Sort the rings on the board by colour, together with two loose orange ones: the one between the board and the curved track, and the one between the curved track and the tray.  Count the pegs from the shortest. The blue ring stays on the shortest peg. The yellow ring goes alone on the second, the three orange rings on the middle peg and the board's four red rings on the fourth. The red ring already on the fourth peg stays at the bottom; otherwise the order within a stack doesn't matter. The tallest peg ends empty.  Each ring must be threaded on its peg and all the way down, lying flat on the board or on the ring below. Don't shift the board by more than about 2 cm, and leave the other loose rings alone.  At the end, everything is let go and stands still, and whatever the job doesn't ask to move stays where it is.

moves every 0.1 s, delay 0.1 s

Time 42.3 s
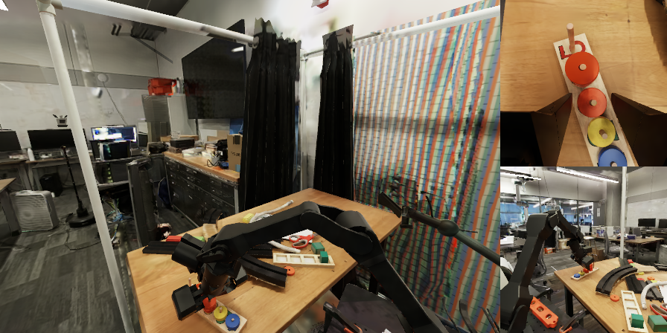C514 R468621367474589537580499560048

R512476507499504500500
R525480514498508500500
R533485519497511500500
R544494526495515499500
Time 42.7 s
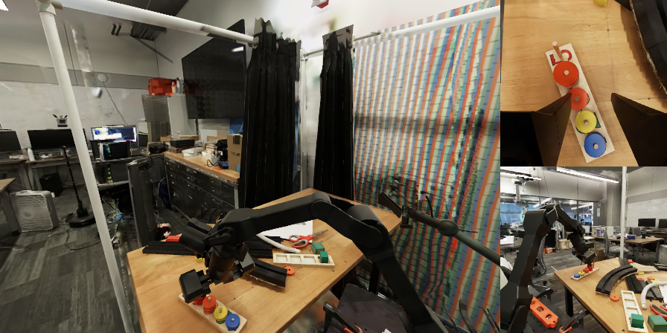C514 R475613370477590537584499554048

R551499529495517498500
R558501532495519498500
R561501534494521499500
R561500534494521499500
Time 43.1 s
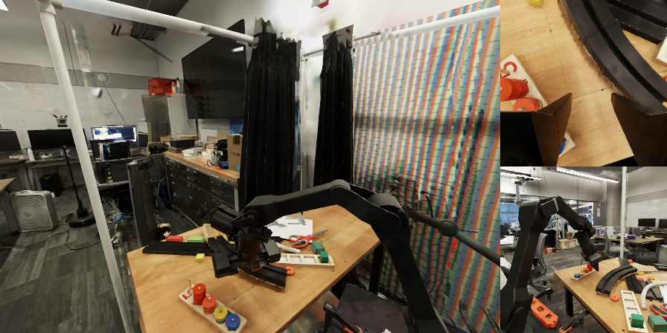C514 R496612383488593535595500531048

R561500534494521499500
R555501530495518499500
R549501527495517499500
R539507523496514499500
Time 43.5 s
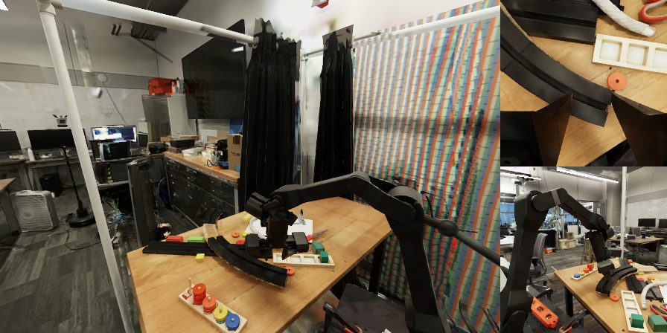C514 R520613396499595530600500504048

R532512518497511500500
R519521510498506500500
R510525506499503500500
R502521502
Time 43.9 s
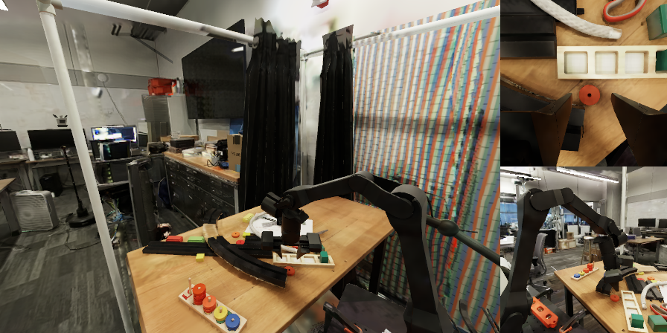C514 R532618402503596526599499490048

R500515501
R500507500
R500503499
hold
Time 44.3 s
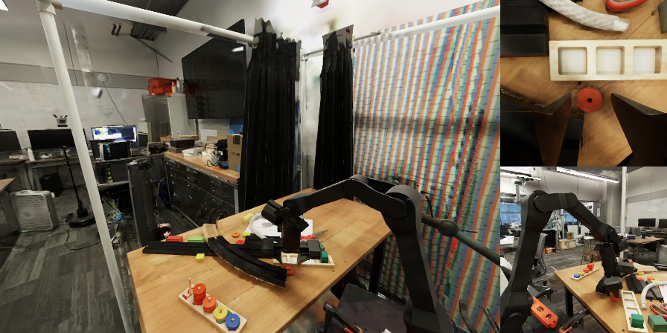C514 R532624402504597526599499489048

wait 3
R499502500
R499505500
R499509500
R499512499
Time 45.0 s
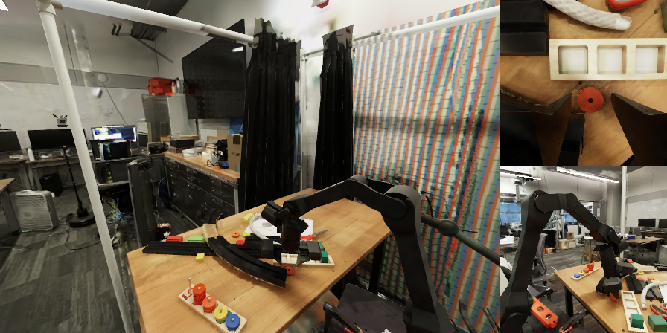C514 R532625402503596526599499490048

R499511500
R500508500
R500504500500500500482
R500502499500501500482
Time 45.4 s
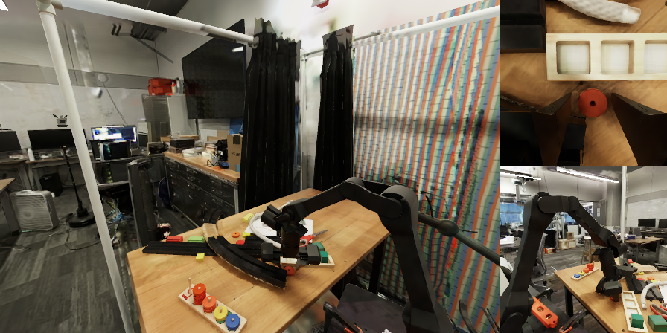C514 R532628402503596526600499490043

R500501500500501500492
hold
hold
hold
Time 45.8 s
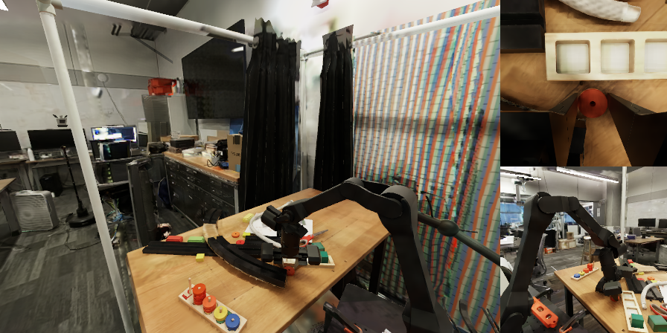C514 R532629402503596526599500489034

R500495500500500500506
R500490499
R500481500
R500473500
R496472498500498500500
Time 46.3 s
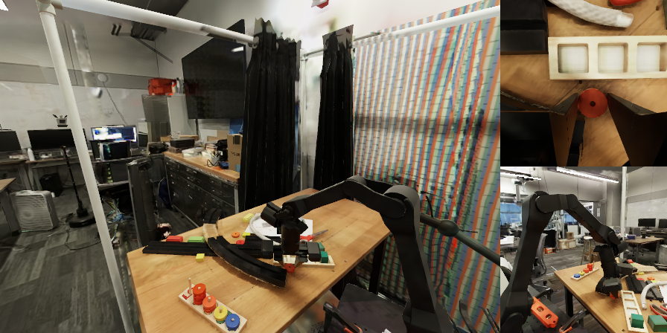C514 R532624402504597526599499489034

R492475495500497500500
R480484490501493500500
R471492485501489500500
R460497478500484500500
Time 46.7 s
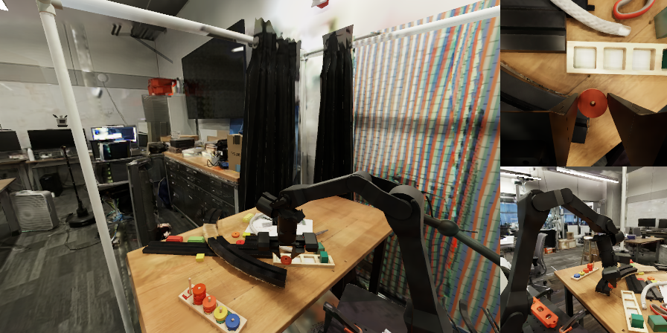C514 R526616399502596526600499496034

R453498474500482500500
R446499469500479501500
R442499467500478500500
R440498467500477500500
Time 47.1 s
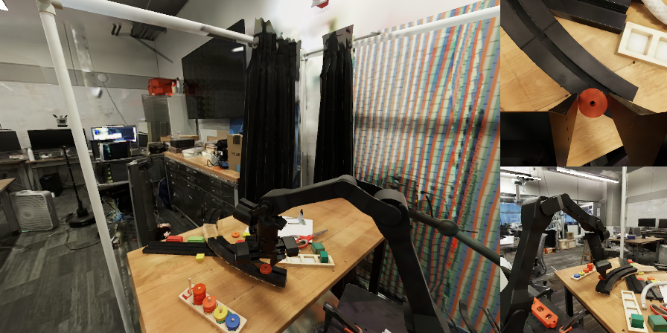C514 R506615388495596526598499522034

R440497467500477500500
R444498469500478501500
R447498470501479501500
R455500475501483501500
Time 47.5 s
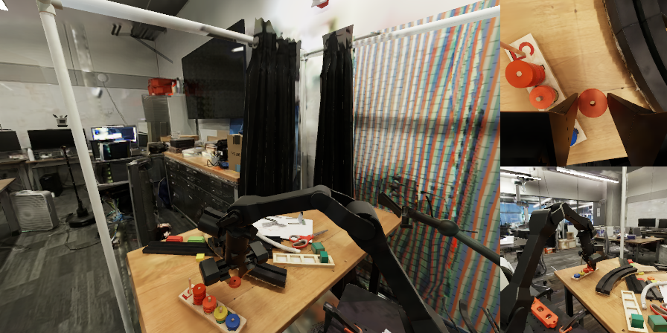C514 R482615375487596523586499551034

R462502478500486500500
R475502486500491500500
R484501491500493500500
R493501496500497500500
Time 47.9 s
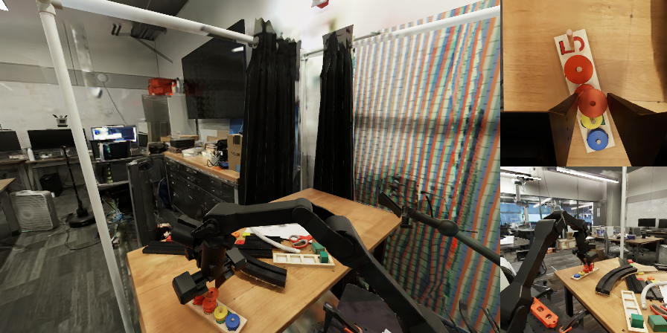C514 R469617367483596520575499566034

R497500500
hold
hold
R500501500
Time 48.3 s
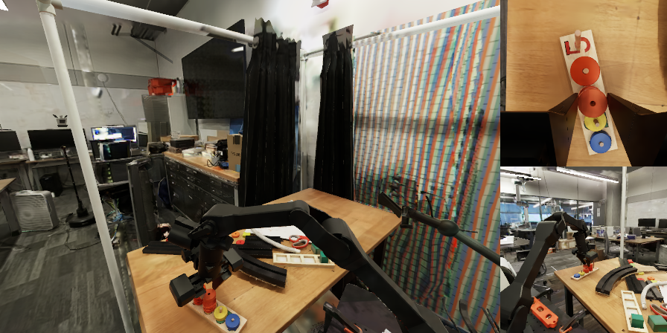C514 R468617367483597520574499567034

R500502500
R500503500
R500503500
R500503500
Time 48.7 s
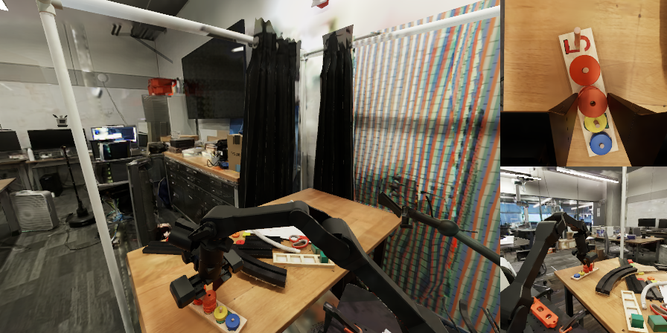C514 R468618367483597520574499567034

R500503500
R499503500
R499504500
R500502500
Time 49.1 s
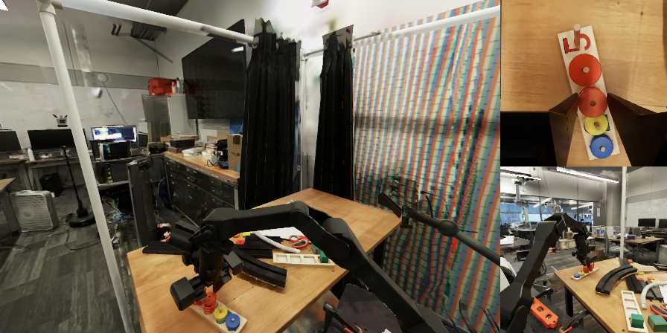C514 R468620367483597520574499567034

hold
hold
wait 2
R499499500500500500516
R500499500500500500516
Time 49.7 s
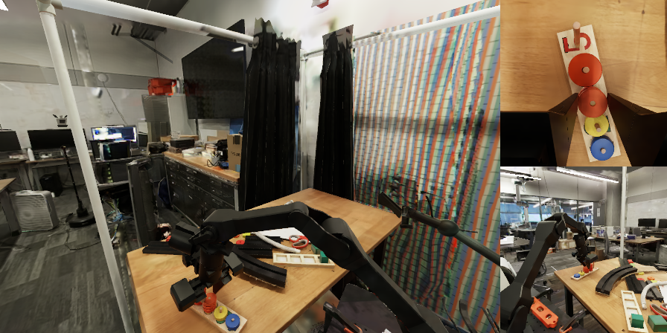C514 R468620367483597520574499567037

R500500501500500500509
hold
hold
hold
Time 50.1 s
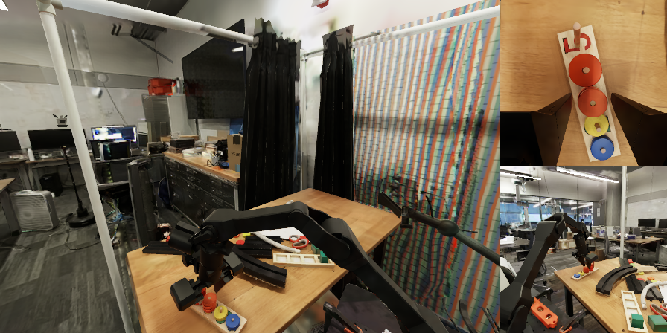C514 R468620367483597520574499567048

hold
R502495498
R504489495
R508477491500500500512
R511468488500500500512
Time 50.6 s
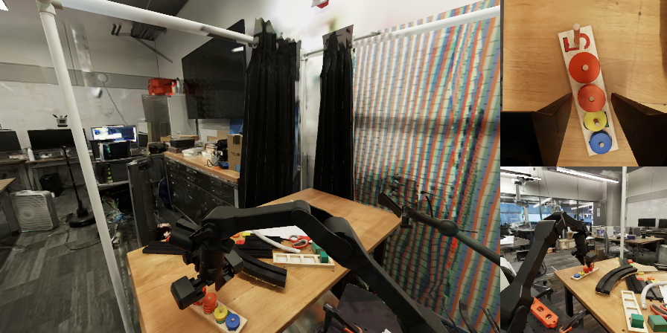C514 R469617366483597520574499567052

R513465487500500500511
R513465487500500500505
R510473490500500500507
R506481493
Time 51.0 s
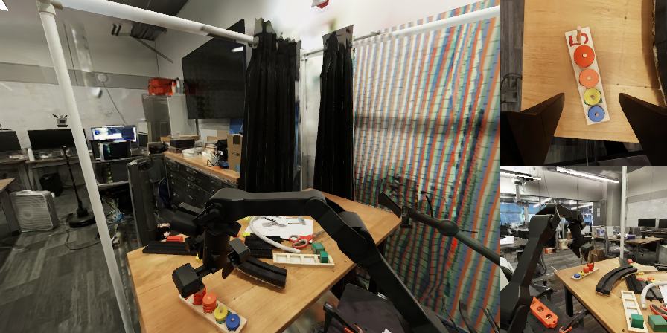C514 R473604361483597520574499567068

R503492497
R501497499
hold
hold
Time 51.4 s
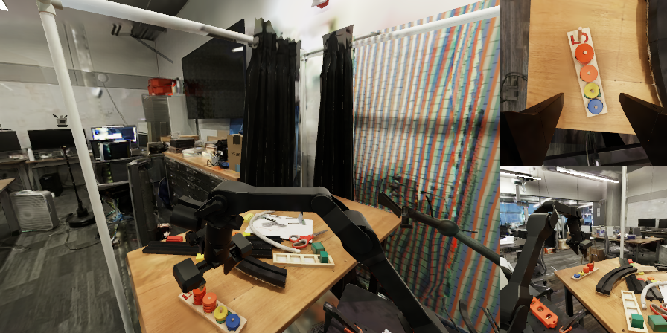C514 R474600359483597520574499567069

hold
hold
hold
hold
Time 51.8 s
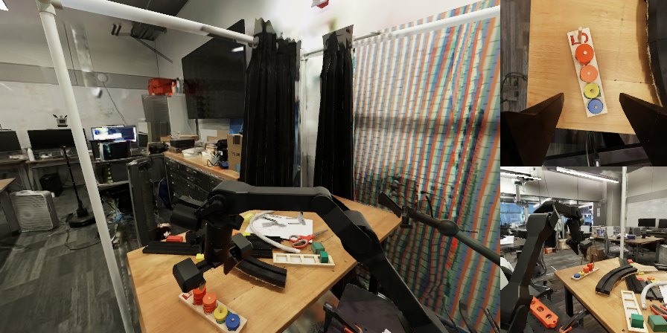C514 R474600359483597520574499567069

hold
hold
hold
hold
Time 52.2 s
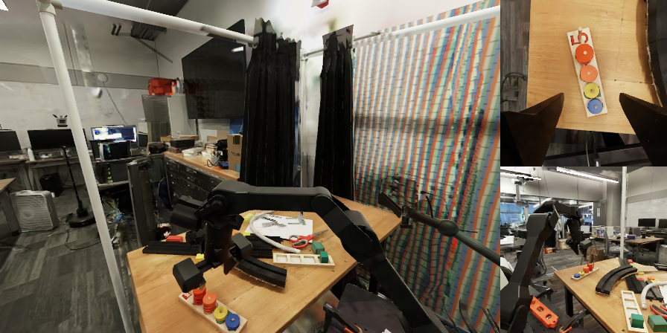C514 R474600359483597520574499567069

hold
hold
hold
hold
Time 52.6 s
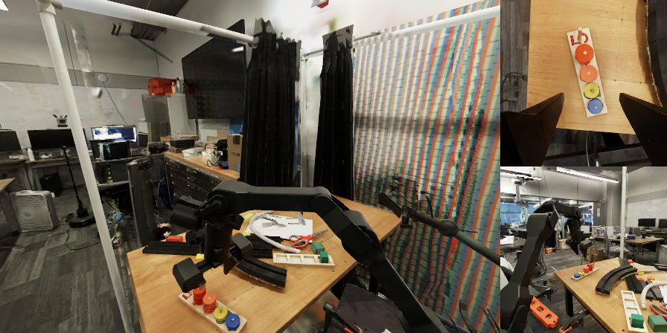C514 R474600359483597520574499567069

done
